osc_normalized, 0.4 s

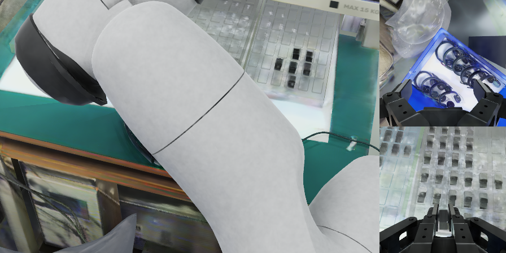R 668 -348 74, 37 -31 -87, -67 -75 -1, 13. L 335 244 312, 2 0 -100, -100 3 -2, 85. Camera -178 17 874, 56 -34 -76, -52 -85 0

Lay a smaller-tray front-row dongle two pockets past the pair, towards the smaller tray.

[-0.164, -0.160, -0.014, 0.001, 0.014, -0.048, 1.00, 0.000, 0.000, 0.000, 0.000, 0.000, 0.000, -1.00]
